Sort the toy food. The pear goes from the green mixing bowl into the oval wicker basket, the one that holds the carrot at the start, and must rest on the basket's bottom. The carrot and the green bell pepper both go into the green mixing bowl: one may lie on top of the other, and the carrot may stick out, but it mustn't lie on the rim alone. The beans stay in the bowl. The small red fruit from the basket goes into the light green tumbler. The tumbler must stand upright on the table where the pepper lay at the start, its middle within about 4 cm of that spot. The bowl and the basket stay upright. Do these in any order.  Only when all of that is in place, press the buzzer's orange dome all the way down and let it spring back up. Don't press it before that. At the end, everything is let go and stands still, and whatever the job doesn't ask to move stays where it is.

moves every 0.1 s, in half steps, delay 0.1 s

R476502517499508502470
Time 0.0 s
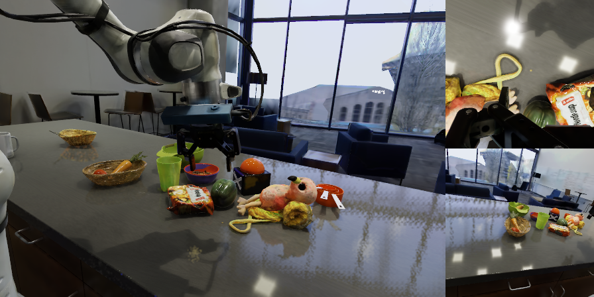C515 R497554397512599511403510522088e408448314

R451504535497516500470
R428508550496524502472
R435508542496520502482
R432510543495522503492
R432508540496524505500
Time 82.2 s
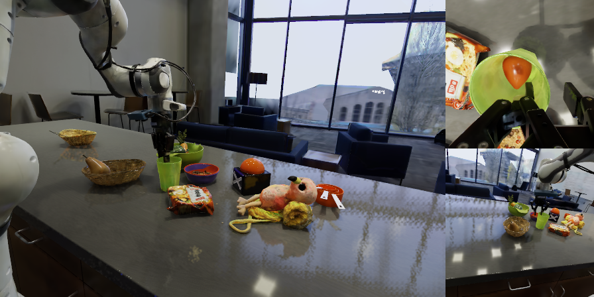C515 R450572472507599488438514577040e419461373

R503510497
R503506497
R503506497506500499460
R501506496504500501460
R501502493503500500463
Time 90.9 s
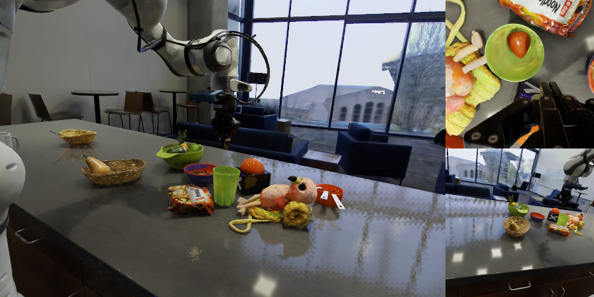C515 R507552455505600497438506578000e432460366

R578524553
R584520558501500506500
R574518552
R569518548501498506500
R560518544
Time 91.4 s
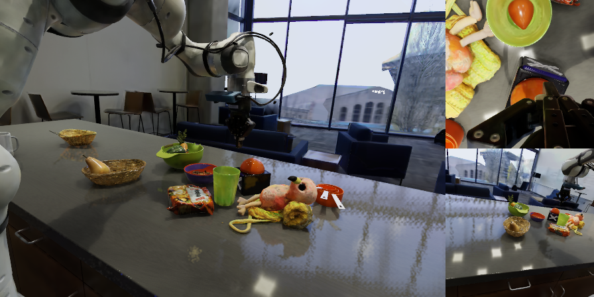C515 R519553462503600498438503578000e439468374

R552516540501498506500
R546516535
R540516530
R534516528502500504500
R529516524
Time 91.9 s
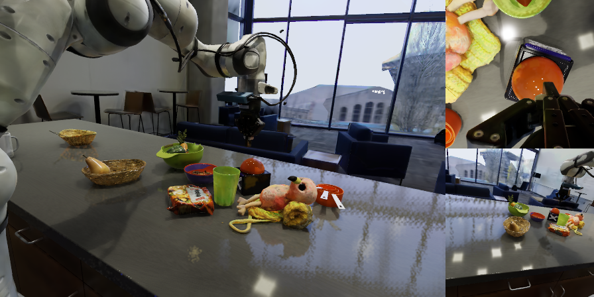C515 R526553466502600499437502578000e445476379

R526516521
R523516519
R523516519
R519516515
R514516511
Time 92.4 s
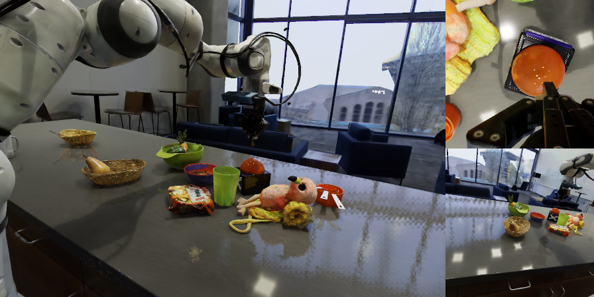C515 R530553469501600500438501578000e448480381

R509518508
R505516507
R505514504
R503510503
R502506501
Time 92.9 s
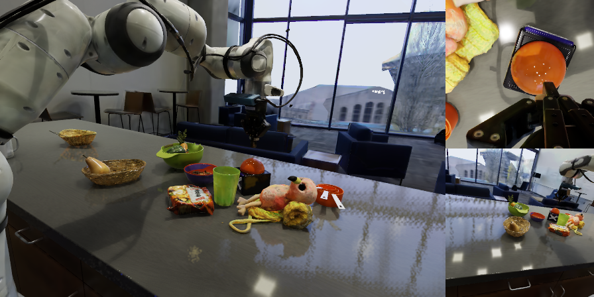C515 R531555470500600500437500578000e450483382

hold
hold
R498496499
R497498497
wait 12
R498496499
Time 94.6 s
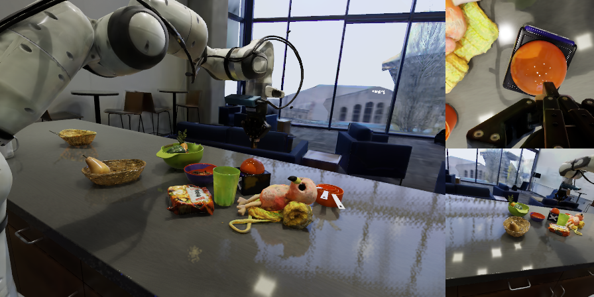C515 R531555470500600499437500578000e450484382

hold
hold
hold
hold
hold
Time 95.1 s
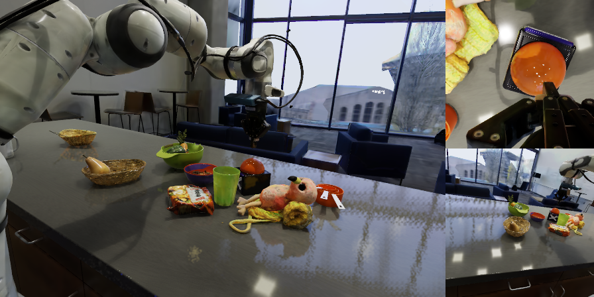C515 R530555470499600499437500578000e450483382

R503502503
R504502501
R504526501
R506546502
R506552502
R506554502
R505550504
R506538505
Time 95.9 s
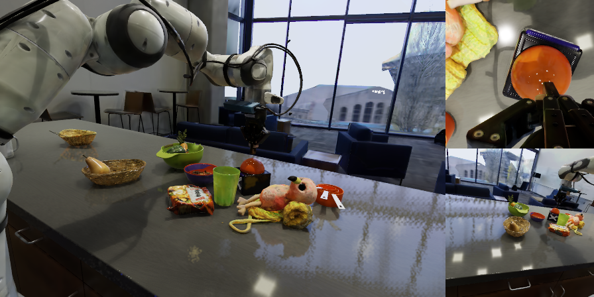C515 R530562469499600499438500578000e450483382

R506536508
R506532508
R507530511
R507524511
R507526511
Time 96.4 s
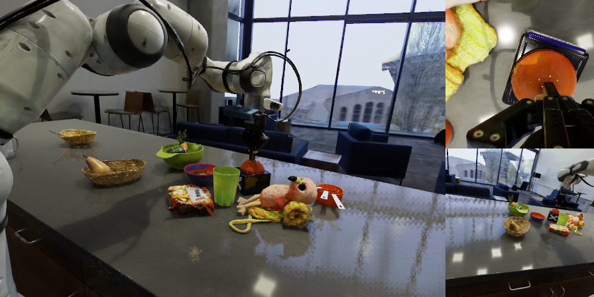C515 R530566468500600499438501578000e450483382

R507530511
R507534511
R507538511
R506538508
R506538508
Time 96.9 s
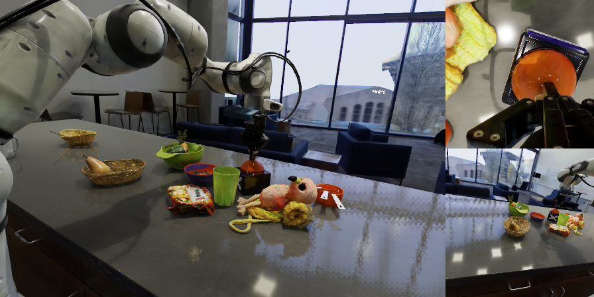C515 R530566469500600499438500578000e449483382

R506538508
R505538507
R505538507
R505538507
R505538507
R505538507
R505508507
R505476507
R505446507502498501540
R505416507502498501540
R505396504500498503540
R504388501499498502540
R507420501499498502540
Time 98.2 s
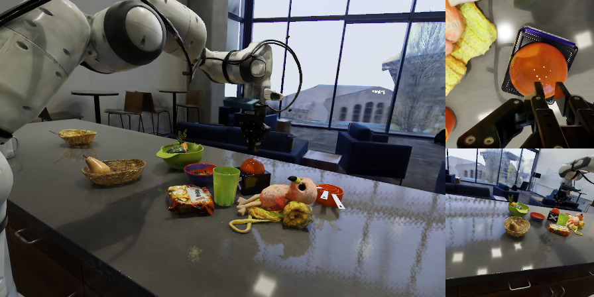C515 R530553470500600501437500578029e449482382

R508454499499500502540
R510486500499500502540
R510502500497500503540
R510504500497500503532
R510504500499500502524
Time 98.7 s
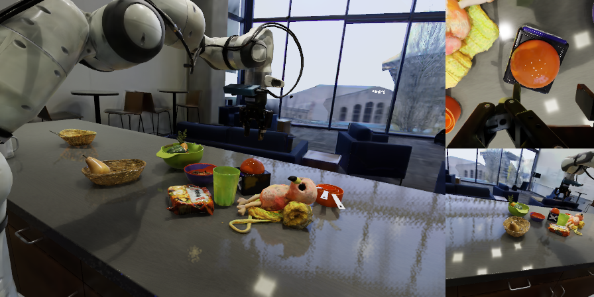C515 R530547469500600500437500578073e449482381

R512502504500500500515
R511498509500500500506
R505492509
R504490508
R502492507
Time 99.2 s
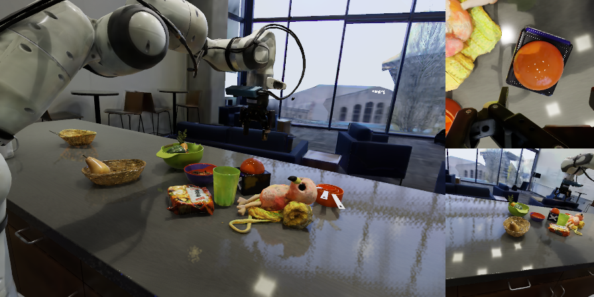C515 R531548469499600499437500578088e451484382

R500494503
hold
hold
hold
hold
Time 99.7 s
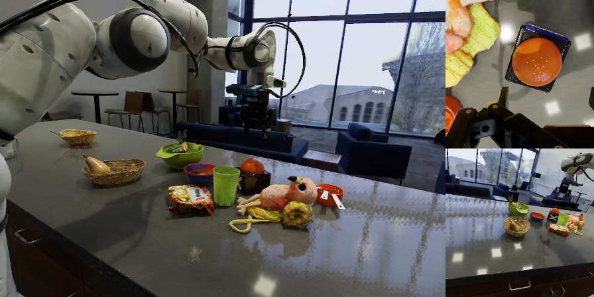C515 R531547470499600500437500578088e451485382

hold
hold
hold
hold
hold
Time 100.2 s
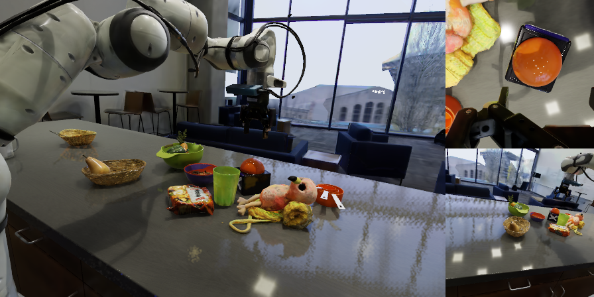C515 R531547470499600500437500578088e451485382

hold
hold
hold
hold
hold
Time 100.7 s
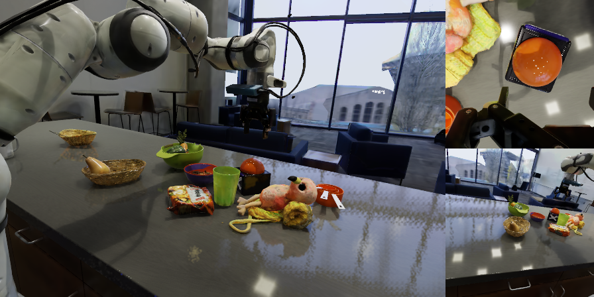C515 R531547470499600500437500578088e451485382

done
